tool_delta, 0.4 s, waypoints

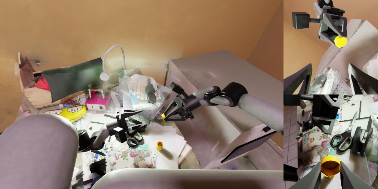R 104 454 340, -84 49 -24, -7 34 94, 27. L 5 454 332, 94 -14 30, 28 80 -53, 55. Base. Camera 618, 1 70 72, 100 -1 0

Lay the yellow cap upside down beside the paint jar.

R457493508489453487494 L500494460486463499501
